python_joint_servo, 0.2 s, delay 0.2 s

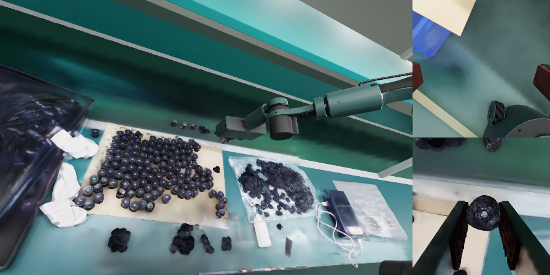R joints 49 42 123 98 63 -35 -95, 708 -498 65, 28 -9 -96, -29 -96 1, 20. L joints -51 -97 106 -143 23 37 -24, 325 425 -103, 47 2 -88, 27 -96 13, 86. Base. Head -34 56. Camera 425 -22 577, 43 -56 -71, -43 -82 38
right.servo_j([0.850, 0.737, 2.152, 1.702, 1.092, -0.617, -1.650])
right.gripper.move(0.020)
left.servo_j([-0.894, -1.698, 1.842, -2.489, 0.396, 0.650, -0.416])
left.gripper.move(0.086)
base.move(0.000, 0.000, 0.000)
head.move(-0.599, 0.978)

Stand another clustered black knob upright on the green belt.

right.servo_j([0.683, 0.730, 2.309, 1.372, 1.384, -0.565, -2.071])
right.gripper.move(0.007)
head.move(-0.596, 0.978)
